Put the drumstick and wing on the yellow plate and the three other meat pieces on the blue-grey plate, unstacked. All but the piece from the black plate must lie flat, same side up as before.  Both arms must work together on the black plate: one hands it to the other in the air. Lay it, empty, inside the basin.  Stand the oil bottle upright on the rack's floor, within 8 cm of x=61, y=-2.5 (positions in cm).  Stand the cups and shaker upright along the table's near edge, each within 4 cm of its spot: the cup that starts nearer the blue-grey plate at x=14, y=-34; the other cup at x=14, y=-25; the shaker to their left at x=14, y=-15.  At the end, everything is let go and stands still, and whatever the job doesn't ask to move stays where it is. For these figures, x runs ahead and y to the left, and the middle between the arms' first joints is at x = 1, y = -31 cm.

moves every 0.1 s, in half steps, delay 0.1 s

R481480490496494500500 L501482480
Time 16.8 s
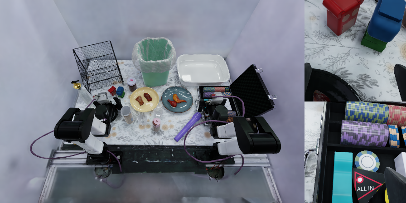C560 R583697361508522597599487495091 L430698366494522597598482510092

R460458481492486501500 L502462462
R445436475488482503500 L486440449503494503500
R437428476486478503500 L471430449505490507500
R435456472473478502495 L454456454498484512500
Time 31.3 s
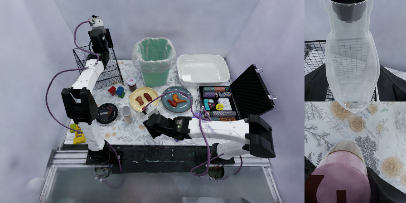C560 R490687311452574548573503568047 L424634431472513595596502528049

R416504488501502504490 L491570499
R413500493 L490576497
R413498498503500503490 L490580497
R413502502 L491584499
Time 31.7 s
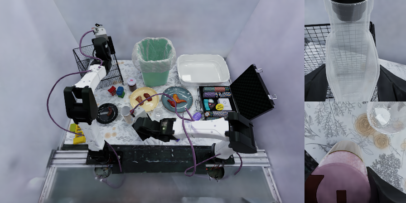C560 R476688310451573547572504569047 L423645430472513595596502528049

R415506504 L492586501
R439530503502500493490 L490594502
R461554498499500486490 L491606504
R490566496499500481490 L491608506
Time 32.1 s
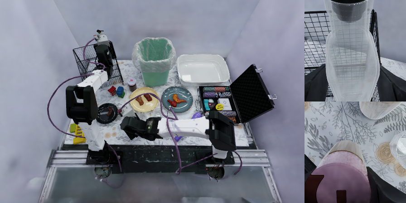C560 R463691312450573547572504570047 L423651429472508596596500528049

R503564492499500481490 L491608506494500500490
R512544491499500486490 L492596501491500499490
R509526490500500489490 L493582498494500500490
R507512491501500491490 L492568497494500500490
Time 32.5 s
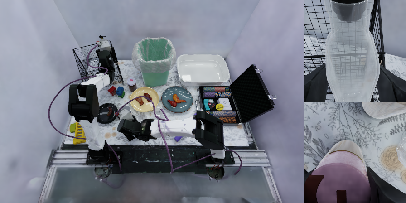C560 R463699312455577546572500570047 L423659430472508596596501528049

R507508491502500493490 L493562498494500500490
R509508490502500493522 L493562498491500499519
R513508490502500493522 L492564497489500500519
R513508490502500493521 L492568497489500500519
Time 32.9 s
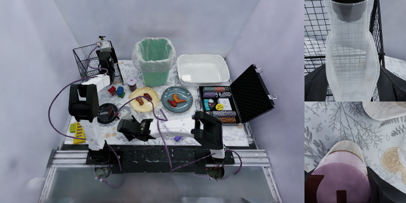C560 R462699312455576546572501570065 L423656431472503596596499528065

R513510490502500493500 L491582495481500501500
R513510490501500491500 L493592494477500501500
R514510492499500492500 L493590494475500501500
R514510497500502494500 L496570495479500502500
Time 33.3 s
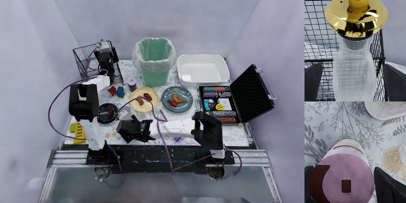C560 R462699311455577546571499570067 L422661430472505596596499528067

R513478499501502502500 L506536472486500501500
R510444498503502512500 L515502451494500500500
R509438496501500514500 L516482448
R509410494502500521500 L522446442506500500500
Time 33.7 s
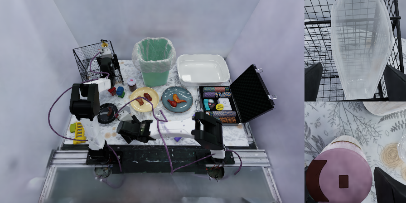C560 R463697311455576547572499570067 L422672425472514595596502528067

R510398494503500525500 L524436435506500500500
R512420493503500518500 L522442442506500500500
R531440507501502513500 L516450433504502499500
R549462521498506507500 L510460427500502500500
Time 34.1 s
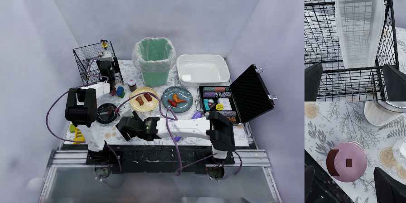C560 R462682311446569549571506570067 L425668417474515595597503526067

R569482539496510501500 L505480414493504498500
R582490554496512500500 L503488411488508498500
R583494564496514500500 L500492414487510499495
R582500560495514498500 L502502413484514498495
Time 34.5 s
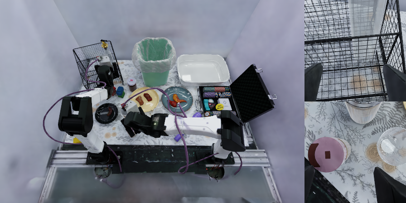C560 R472680318450569553576507564067 L425670404476522595597505523067

R580504554494510496500 L496508415482514498494
R580506550494508496500 L494514414480514499500
R583506551494508496500 L496514413480514499500
R583504551494508496500 L498518413480516499500
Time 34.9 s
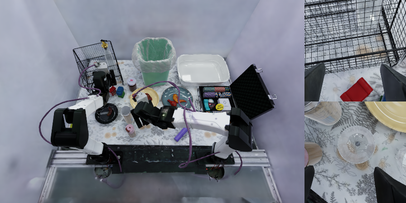C560 R483680328456570556582507556067 L423674391482533593598506517061

R580502550494506496500 L498518413478516500500
R578504549494506496500 L496522413478516500500
R579508548493506494495 L498524413477516501500
R579510546493506494495 L499526410477516501500
